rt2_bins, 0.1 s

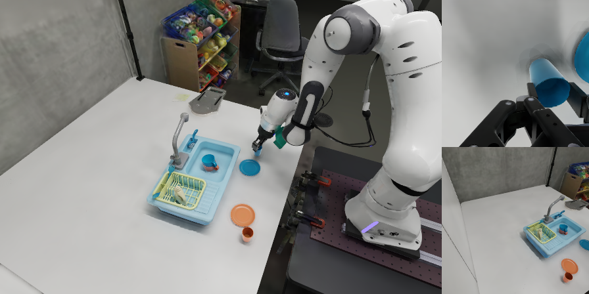R 448 -241 62, 22 -6 -97, 27 96 0, 41. Camera 295 543 907, 27 -62 -74, -92 -40 0

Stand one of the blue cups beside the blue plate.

0 128 128 128 128 128 128 255
